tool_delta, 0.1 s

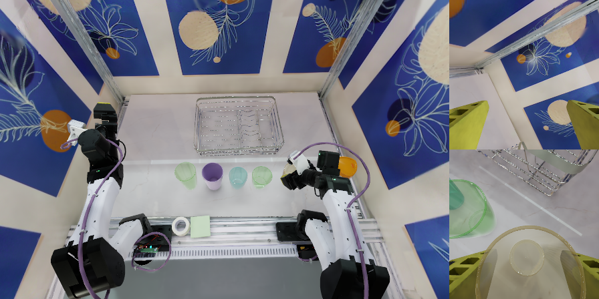R 262 748 335, -33 77 54, 81 -7 58, 70. L -426 534 458, -36 0 93, 41 -90 16, 93. Camera 854, -1 86 51, 100 1 0

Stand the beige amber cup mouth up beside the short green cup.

R491492504504498506459 L493487497504496503499
